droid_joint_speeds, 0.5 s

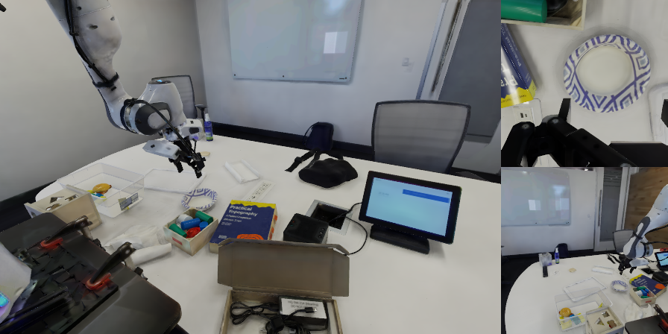R joints 9 31 -5 -131 9 172 -5, 564 36 169, 17 1 -99, -2 100 1, 88. Camera 20 -569 590, 76 47 -45, 51 -86 -3

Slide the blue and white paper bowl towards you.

[0.00, 0.00, 0.00, 0.00, 0.00, 0.00, 0.00, 0.00]
